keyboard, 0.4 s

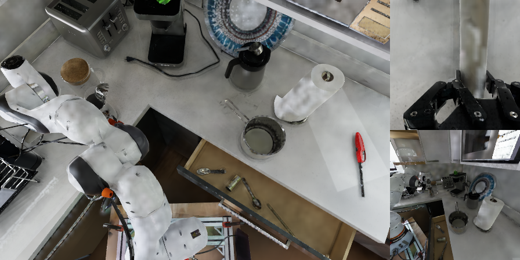R -627 971 404, -15 98 -15, -71 0 70, 42. Camera 1015, 0 94 34, 100 0 0

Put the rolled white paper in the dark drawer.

> a3 r3 s3 e15 x1
